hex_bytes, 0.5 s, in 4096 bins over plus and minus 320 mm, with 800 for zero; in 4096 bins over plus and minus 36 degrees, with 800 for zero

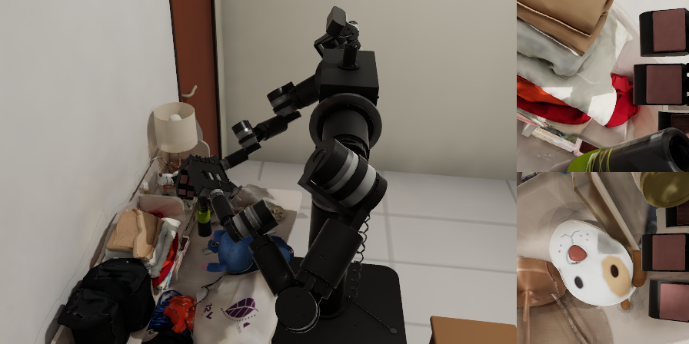R -273 1225 1645, -27 89 -37, -96 -25 10, 36, tips -25 91 162, -27 141 169, -40 146 130, -36 167 106. L -192 1025 1356, 26 61 75, 91 11 -40, 25, tips -21 -99 156, -29 -138 154, -41 -139 116, -40 -158 90. Camera 1392, 0 56 83, 100 0 0

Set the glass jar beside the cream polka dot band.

81C80777A7FC7FE7FBB31800800800800800800800800800800800800800800800800800800CF2800800800800800800800800800800800800
